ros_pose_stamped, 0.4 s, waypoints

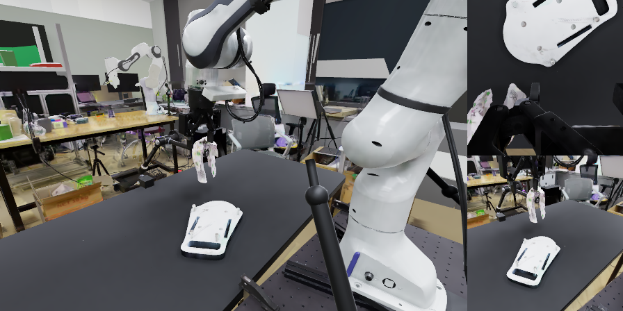R 452 151 288, 8 2 -100, -11 99 1, 73. Camera -94 534 485, 68 -65 -33, -69 -72 0
pose: {position: {x: 0.4520, y: 0.1510, z: 0.2875}, orientation: {x: -0.056, y: 0.998, z: 0.006, w: 0.039}}
gripper: {position: 0.0734}

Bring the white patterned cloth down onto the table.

pose: {position: {x: 0.5690, y: 0.0631, z: 0.3457}, orientation: {x: -0.005, y: 1.000, z: -0.001, w: 0.007}}
gripper: {position: 0.0817}
